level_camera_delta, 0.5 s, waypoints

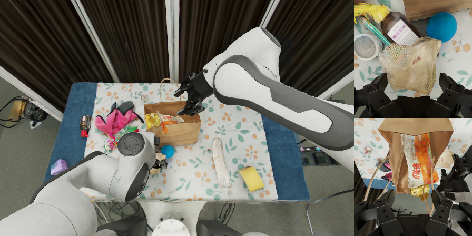R -3 575 308, -64 76 -10, 15 0 -99, 63. L -126 794 133, 0 100 0, 100 0 -9, 85. Camera 900, -2 92 40, 100 2 0

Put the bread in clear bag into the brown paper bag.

R500501500499500500500 L500516502500500500484
